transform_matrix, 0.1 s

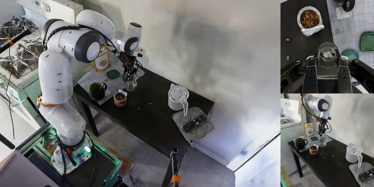R 512 66 165, -21 8 -97, 34 94 0, 33. Camera -161 -544 1080, 51 38 -78, 60 -80 0
matrix: -0.917 0.336 -0.214 0.512 0.326 0.942 0.081 0.066 0.228 0.005 -0.974 0.165; gripper: 0.033

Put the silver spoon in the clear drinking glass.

matrix: -0.924 0.329 -0.197 0.517 0.321 0.944 0.069 0.065 0.208 0.001 -0.978 0.147; gripper: 0.000
